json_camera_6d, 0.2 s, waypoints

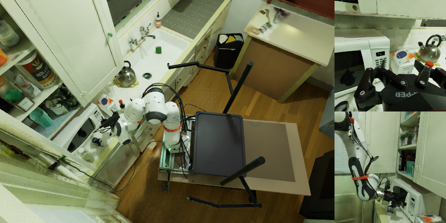R -490 15 1595, -59 -60 54, 80 -55 26, 88. Camera 1644, 0 -46 -89
{"arm": {"position": [-0.490, 0.015, 1.595], "rotation": [-0.146, -0.582, -0.800, 0.795, -0.550, 0.256], "gripper": 0.088}}

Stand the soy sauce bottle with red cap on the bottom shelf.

{"arm": {"position": [-0.424, -0.007, 1.651], "rotation": [-0.090, -0.568, -0.818, 0.840, -0.484, 0.244], "gripper": 0.088}}
